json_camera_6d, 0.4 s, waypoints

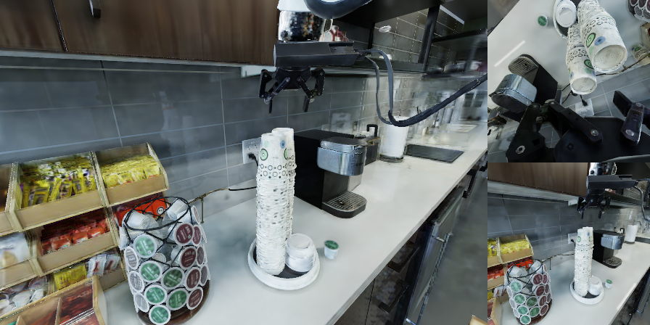R 114 -133 524, 3 72 69, -100 3 1, 88. Camera 526, -5 -95 -32
{"arm": {"position": [0.114, -0.133, 0.524], "rotation": [0.019, 0.689, -0.725, -0.999, 0.034, 0.006], "gripper": 0.088}}

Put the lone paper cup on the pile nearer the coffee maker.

{"arm": {"position": [0.112, -0.132, 0.521], "rotation": [0.027, 0.680, -0.733, -0.999, 0.039, -0.001], "gripper": 0.088}}
